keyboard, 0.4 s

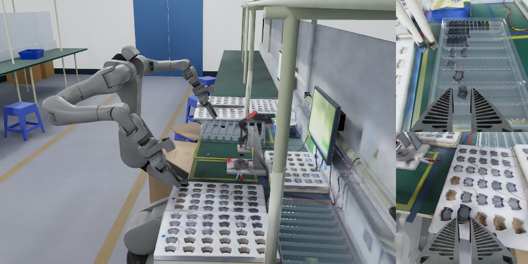R -89 741 1372, 56 83 3, 6 0 -100, 25. L 113 713 2272, 50 86 -9, -19 0 -98, 40. Camera 818, 0 34 94, 100 0 0

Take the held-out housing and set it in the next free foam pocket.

R> a2 f6 e1 x4 L> d6 f23 s1
